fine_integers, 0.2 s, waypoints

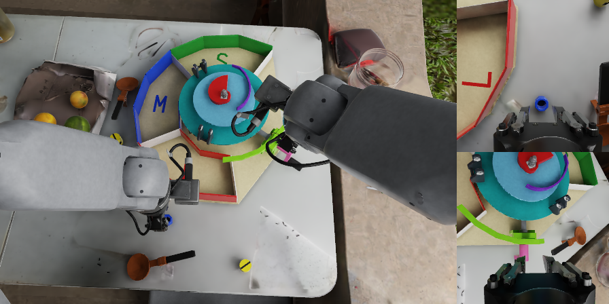R 459 -144 159, 32 -1 -95, 80 -54 28, 28. L 299 123 30, 0 1 -100, -100 -4 0, 36. Camera 122 -27 896, 37 1 -93, 4 -100 0
45877,-14353,15919,25815,14112,4193,2765,29913,12341,3042,-22597,21709,103,3642

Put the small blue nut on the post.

45875,-14354,15902,25816,14102,4185,2668,29716,12117,2408,-22658,21755,56,3530
